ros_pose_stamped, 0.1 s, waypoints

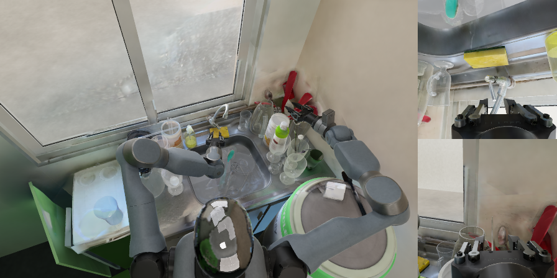R 714 -383 267, 84 46 -28, 50 -86 9, 41. L 648 -21 132, 91 -9 -39, 10 99 0, 28. Camera -112 41 1168, 57 -2 -82, -1 -100 1
right_pose: {position: {x: 0.7141, y: -0.3830, z: 0.2665}, orientation: {x: -0.766, y: -0.231, z: -0.588, w: 0.121}}
right_gripper: {position: 0.0409}
left_pose: {position: {x: 0.6484, y: -0.0212, z: 0.1323}, orientation: {x: 0.043, y: 0.834, z: -0.027, w: 0.550}}
left_gripper: {position: 0.0283}

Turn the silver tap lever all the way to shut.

right_pose: {position: {x: 0.6969, y: -0.3935, z: 0.2759}, orientation: {x: -0.766, y: -0.228, z: -0.588, w: 0.122}}
right_gripper: {position: 0.0410}
left_pose: {position: {x: 0.6702, y: -0.0235, z: 0.1230}, orientation: {x: 0.041, y: 0.834, z: -0.027, w: 0.549}}
left_gripper: {position: 0.0264}
